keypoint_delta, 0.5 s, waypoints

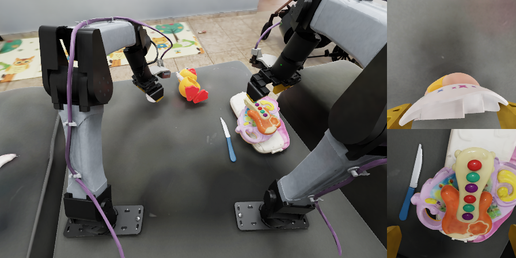R 235 358 388, -11 99 7, 87 7 49, 92. L -153 470 492, 16 99 -2, 68 -13 -72, 69. Camera 529, 2 82 57, 100 -3 0

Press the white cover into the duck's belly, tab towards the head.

R422506513414416466407520425 L473459414559471545574479544
